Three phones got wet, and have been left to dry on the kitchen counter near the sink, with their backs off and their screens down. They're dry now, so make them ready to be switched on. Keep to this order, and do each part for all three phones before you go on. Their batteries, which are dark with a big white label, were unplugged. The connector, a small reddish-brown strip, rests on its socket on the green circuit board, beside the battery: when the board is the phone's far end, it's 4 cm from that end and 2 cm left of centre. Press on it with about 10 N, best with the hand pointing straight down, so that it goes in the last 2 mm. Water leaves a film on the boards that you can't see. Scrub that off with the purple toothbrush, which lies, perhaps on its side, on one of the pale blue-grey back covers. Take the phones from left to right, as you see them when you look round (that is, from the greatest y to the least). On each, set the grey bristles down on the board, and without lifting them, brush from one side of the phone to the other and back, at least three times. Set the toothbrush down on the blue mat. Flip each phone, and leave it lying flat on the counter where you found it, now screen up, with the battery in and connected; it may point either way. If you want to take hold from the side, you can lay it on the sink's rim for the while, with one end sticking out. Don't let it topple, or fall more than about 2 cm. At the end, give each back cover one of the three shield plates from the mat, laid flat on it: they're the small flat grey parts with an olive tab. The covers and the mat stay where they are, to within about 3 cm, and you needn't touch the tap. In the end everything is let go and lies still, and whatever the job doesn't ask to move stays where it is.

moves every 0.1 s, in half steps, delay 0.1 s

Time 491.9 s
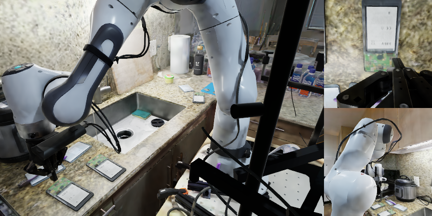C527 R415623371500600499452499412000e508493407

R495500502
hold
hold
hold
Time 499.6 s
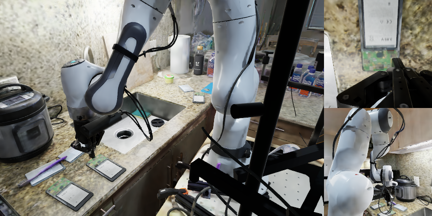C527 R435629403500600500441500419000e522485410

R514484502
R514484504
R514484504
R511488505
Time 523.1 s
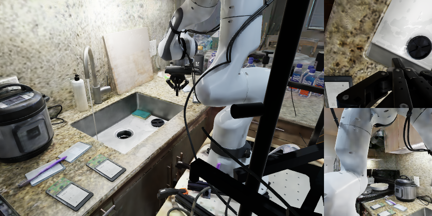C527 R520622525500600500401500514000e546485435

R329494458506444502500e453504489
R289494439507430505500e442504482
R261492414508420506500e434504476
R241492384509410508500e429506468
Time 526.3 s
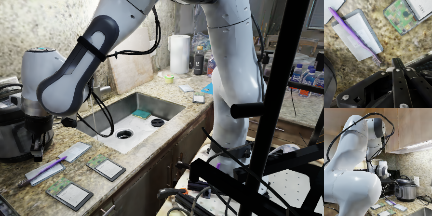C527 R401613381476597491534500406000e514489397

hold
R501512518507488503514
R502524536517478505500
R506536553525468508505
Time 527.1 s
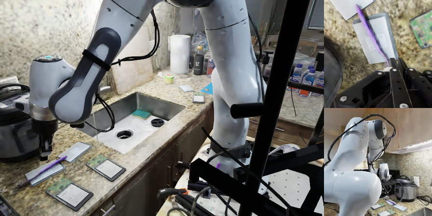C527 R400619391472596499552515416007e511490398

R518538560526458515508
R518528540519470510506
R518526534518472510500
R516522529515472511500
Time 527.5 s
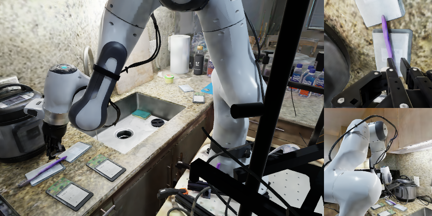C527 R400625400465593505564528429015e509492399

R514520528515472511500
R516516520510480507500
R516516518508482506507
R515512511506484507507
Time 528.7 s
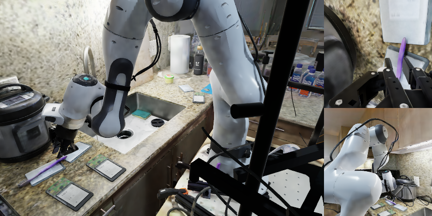C527 R400630409453588507574544449023e504496398

R515502491
R514500493
R515500495
R515500495
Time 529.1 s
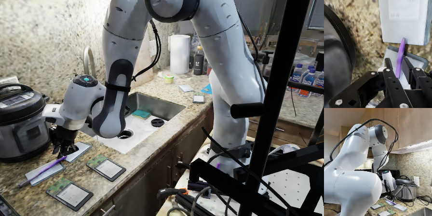C527 R401631409453588507575544451023e503496398

R512500497
R510496498
R505494498
R503492499
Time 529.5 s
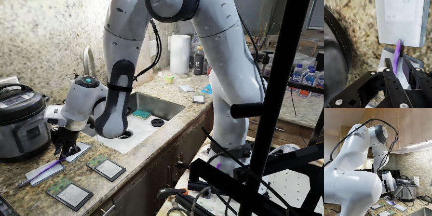C527 R402632408453588507576544452023e504496398

R500492500
R502494501
hold
hold
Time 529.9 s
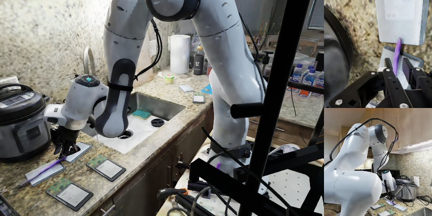C527 R402631408453588507575544451023e504496398

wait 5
R496512505500502500500
R493522506500504500500
R493522506
R491528505500506500500
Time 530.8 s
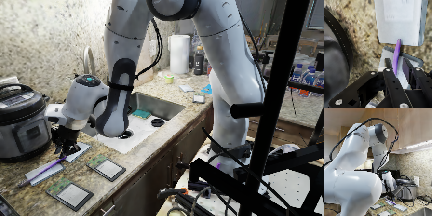C527 R403631409453588507575544450023e504496398

R488530503
R486528503
R482526501
R478524500
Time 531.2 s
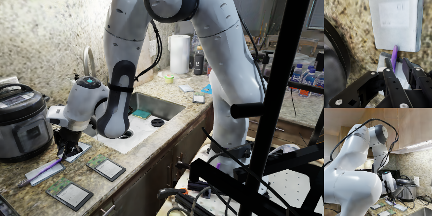C527 R404633410454589507574543448023e503497398

R477522499
R475520498
R475520498
R475520498
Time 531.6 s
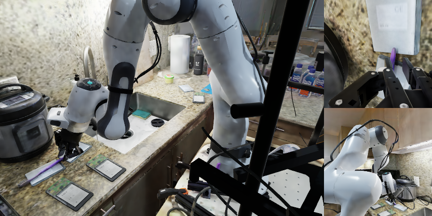C527 R404635410455589508575542448023e502497398

R475522498
R475522498
R477518499
R477516497
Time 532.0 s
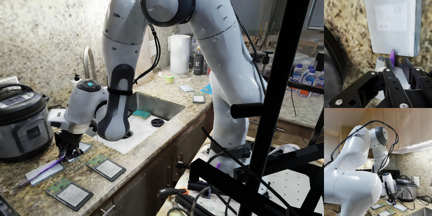C527 R404636410455589508575542448023e501498397

R477512497
R476510496
R476510496
R479512498
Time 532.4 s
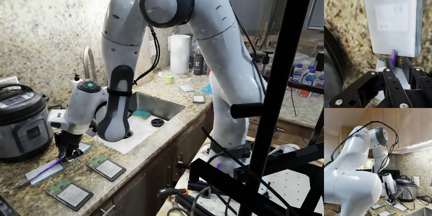C527 R403637410454589508574543448023e500499397

R486510498
R492506499
hold
hold
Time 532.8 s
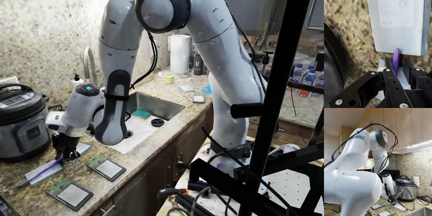C527 R401638409453588508573544448023e498501396

R506500502
R506500502
R506500501
R504500500
R504500500
R504500500
R504500500
R504500500
R504500500
R504500500
R504500500
R504500500
R504500500
R504500500
R504500500
R504502502499502497495
R504504502499502497495
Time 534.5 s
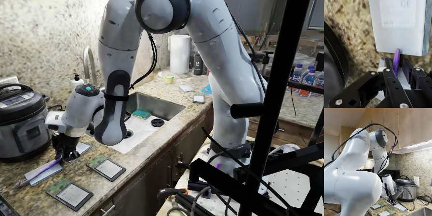C527 R400638410453588508573544448023e498501396

R502504501499502497491
R500504500500502500495
R500502500500502500491
R496500498500500500495
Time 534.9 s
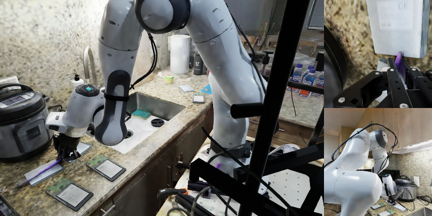C527 R401639410453588508573544448013e498501396

R496500498
R496500498
R496500498
R496500498
R496500498
R496500498
R496500498
R496500498
R496500498500500500491
R496500498500500500491
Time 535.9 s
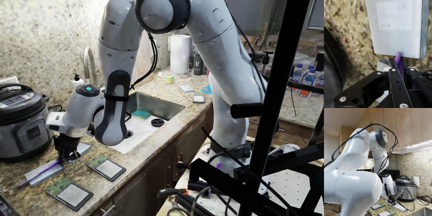C527 R401639410453588508573544448009e498501396

R496500498500500500491
R496500498
R496500500
R496500500
R496500500
R497500501
hold
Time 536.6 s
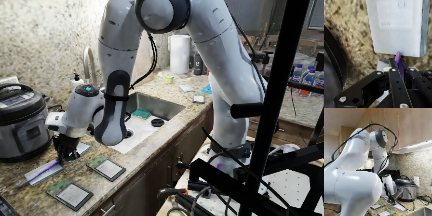C527 R401639410454588508573544448009e498501395

R499482502
R499464502
R503450499498502499491
R509438495497504497491
R523444482489514489491
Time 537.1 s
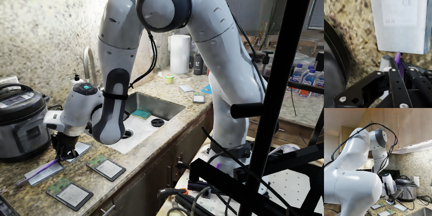C527 R400636409454588509573544448009e500500396

R537452470484524482491
R547464461477536477491
R551470456472542475491
R553476453469544476491
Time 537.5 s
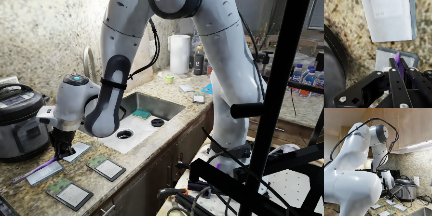C527 R403632405463593507571533438009e505495399

R553480453467544475491
R551482456466546477491
R549484456466546477491
R547484457466546479491
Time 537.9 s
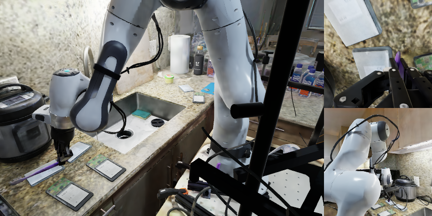C527 R409631397476597498559513420009e509492402

R547482455465546481491
R547482457463546484491
R547482457463546484491
R552484459464546487491
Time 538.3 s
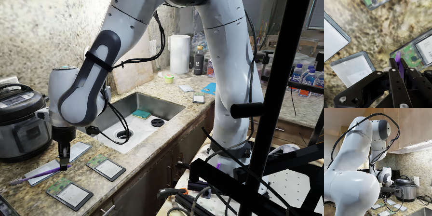C527 R414630389484598485541493409009e511490404

R556484461463544489491
R560484460463542491491
R561484463465542491491
R562484466464542493491
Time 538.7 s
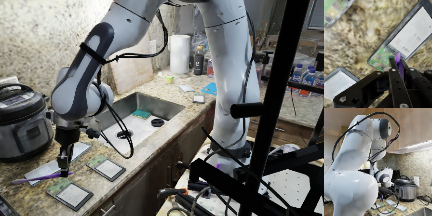C527 R419629380485594469519472406009e513489405

R562486467465542496491
R561486469463540500491
R562486472465540500491
R561488474466540503491
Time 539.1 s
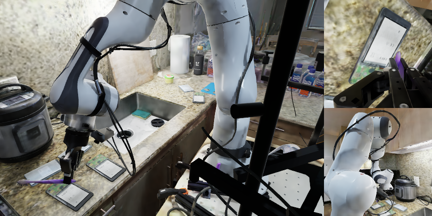C527 R425628371479586453498452412009e516488406

R560488476467542506491
R558490475466542507491
R558490477468542508491
R557498483472538510491
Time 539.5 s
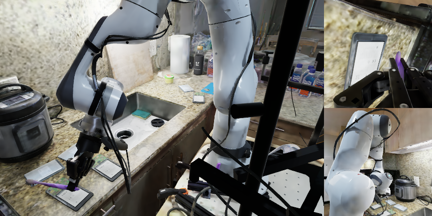C527 R431627363466574442483435426009e518487406

R554504490476534510491
R544504504486524507491
R541512511490520504491
R537514516491518505491
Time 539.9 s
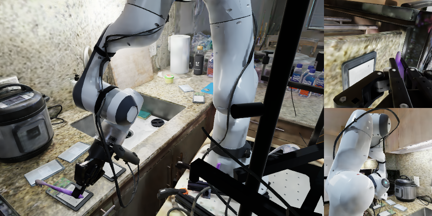C527 R436627358454564439475424440009e519486406

R536518517493516506491
R533518520497512503491
R530522521497512501491
R528522521497512501491
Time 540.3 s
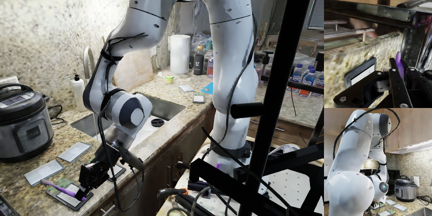C527 R439628357448559438475420445009e519486407

R530526517496512500491
R532530516496512500491
R532530518496512500491
R527526518498510499491
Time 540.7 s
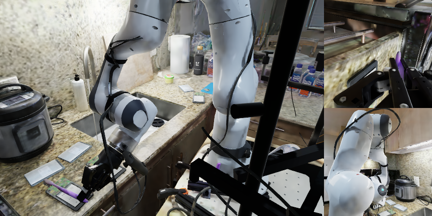C527 R440629356445556438474418449009e518487407

R524522521501508498491
R521518522503506497491
R519516521503506497491
R519514521503504497491
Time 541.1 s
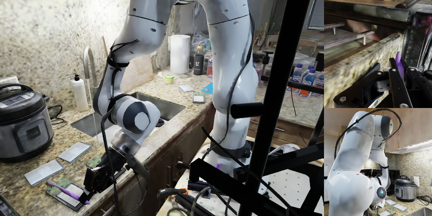C527 R441630356443555439474417451009e517487408

R518512519
R513508514
R506504507
hold
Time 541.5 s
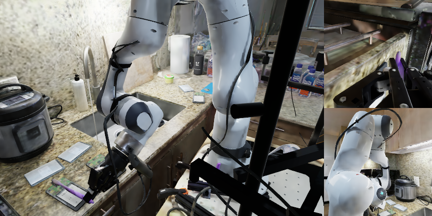C527 R443632359443556440472418450009e517487409

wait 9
R499506497
R499514497
R498516499502500501491
R499522497
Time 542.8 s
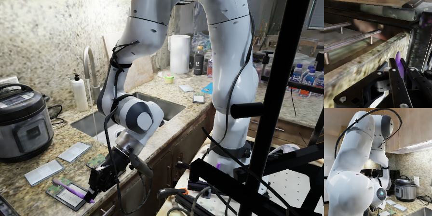C527 R443632359442556440472418450009e517488409

R499528497
R499528497
R496528498
R496526498500500500491
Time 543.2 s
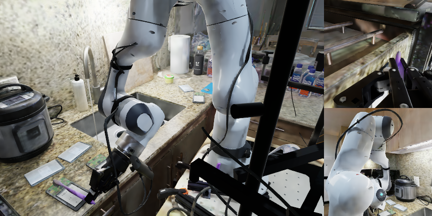C527 R444634359442556441473418449009e515488410

R494524498
R497524497
R497524497
R497522497
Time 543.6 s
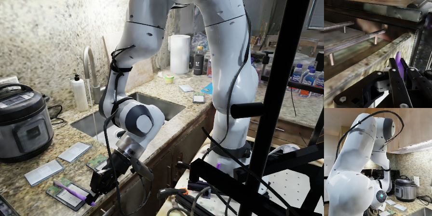C527 R444636359442556441473418449009e514490411

R497520497
R495518496
R495516496
R497514497
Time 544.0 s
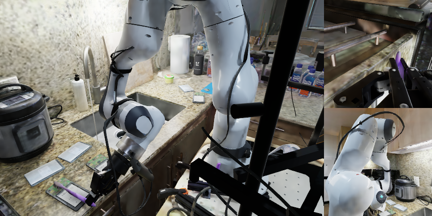C527 R444637359442556441473418449009e512490411

R497514497
R499512497
R499510497
R498506499
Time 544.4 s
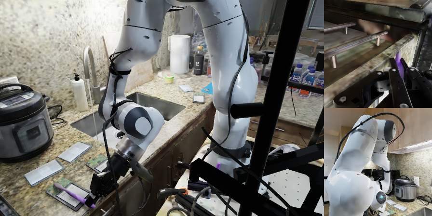C527 R443638359442556441473418449009e511491411

hold
hold
hold
hold
R502500501500500500514
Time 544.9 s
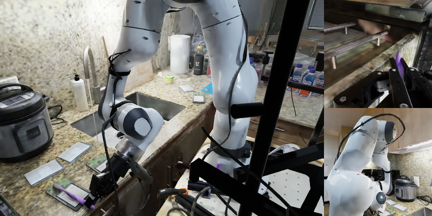C527 R443638359442556441473418450009e510492412

R502500501500500500507
R502500501500500500507
R509508504
R508508506
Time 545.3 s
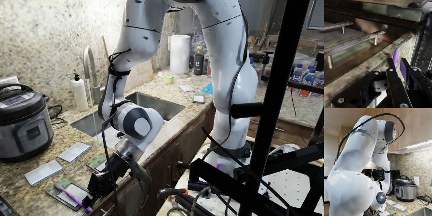C527 R442637358441555440474417450016e511491411

R507506503
R507506503
R507506503
R507506503
R507506503
R507506503
R509502508502500496505
R512496514502500496505
R518490523502500496506
